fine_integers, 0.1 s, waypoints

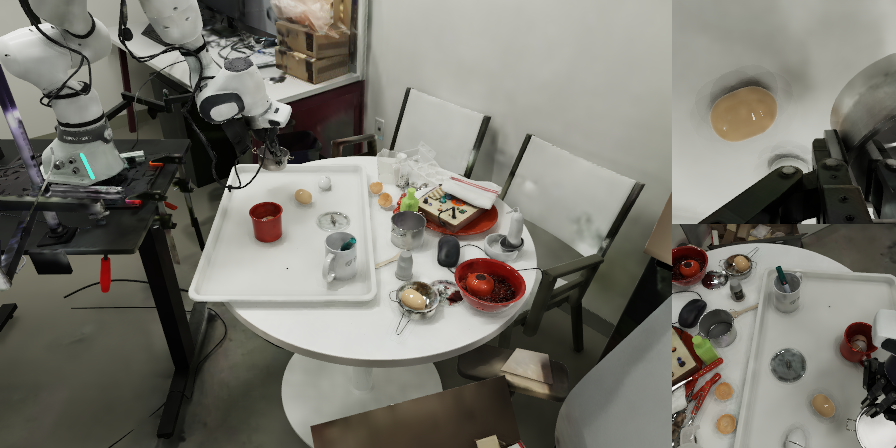R 498 77 140, 19 29 -94, -45 87 18, 11. Camera 644 -1200 828, 2 81 -59, 100 -2 0
49752,7739,14013,-6409,27919,3509,1094

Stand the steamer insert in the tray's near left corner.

48592,10362,12766,-8044,26941,3840,11
